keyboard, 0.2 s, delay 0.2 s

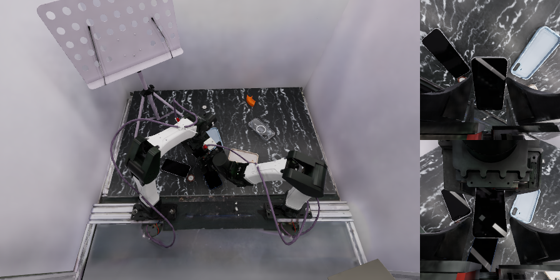R -44 852 413, -61 35 71, 76 -1 65, 85. L -90 853 467, -26 92 29, 76 1 65, 71. Camera 960, -2 86 51, 100 2 0

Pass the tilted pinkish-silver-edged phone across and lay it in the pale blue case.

R> d5 r14 s5 L> d1 r1 w3 x17
